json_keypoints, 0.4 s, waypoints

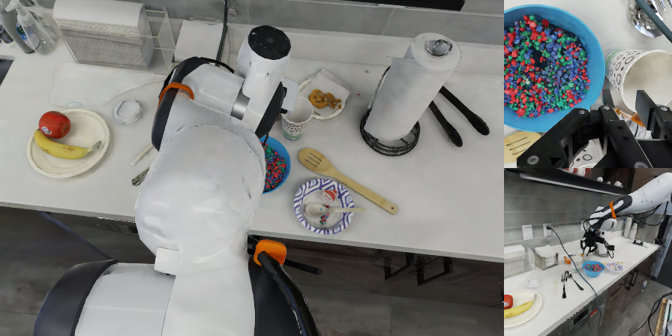R 663 -33 162, 20 16 -97, 79 55 26, 30. Camera 162 -67 915, 45 1 -89, 2 -100 0
{"arm": {"points": [639.1, -52.2, 278.4, 643.7, -47.1, 156.0, 683.2, -19.6, 168.8]}}

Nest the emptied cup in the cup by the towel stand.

{"arm": {"points": [658.6, -39.0, 229.3, 664.9, -34.9, 107.0, 704.6, -7.5, 120.2]}}
